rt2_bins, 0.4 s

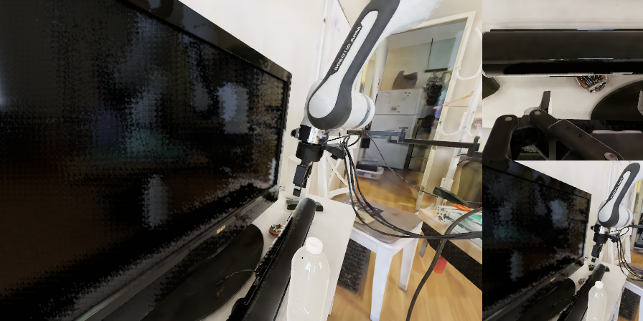R 241 463 161, 0 11 -99, -96 28 3, 88. Camera -347 527 403, 94 22 -24, 24 -97 3

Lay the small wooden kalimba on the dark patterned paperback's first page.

0 118 142 116 132 126 126 2
